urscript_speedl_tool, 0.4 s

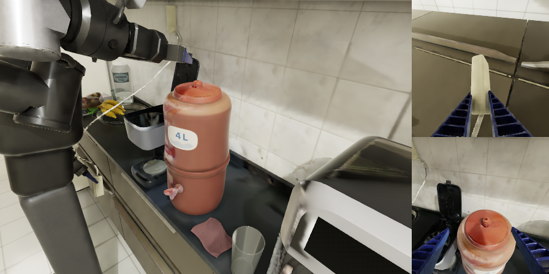R -77 99 541, 49 28 82, 86 -3 -51, 103. L -500 740 832, 57 82 -3, -58 43 69, 27. Camera 589, 2 49 87, 100 -4 0

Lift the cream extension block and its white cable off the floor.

speedl(in_tool([0.000, 0.000, 0.000, 0.00, 0.00, 0.00]), a=5) # right
rq_move(0) # right
speedl(in_tool([-0.065, -0.082, -0.130, 0.46, 0.00, 0.19]), a=5) # left
rq_move(255) # left
